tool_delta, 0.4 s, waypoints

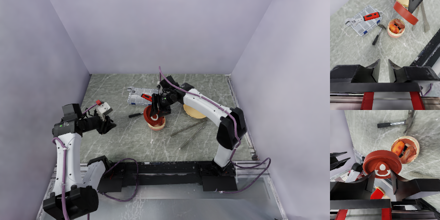R -39 682 384, -62 78 7, 77 59 24, 49. L -253 665 320, 62 56 55, 67 -2 -74, 24. Camera 857, 2 85 52, 100 -2 0

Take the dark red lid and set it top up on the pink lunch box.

R502545536435484497489 L493502496502497499501
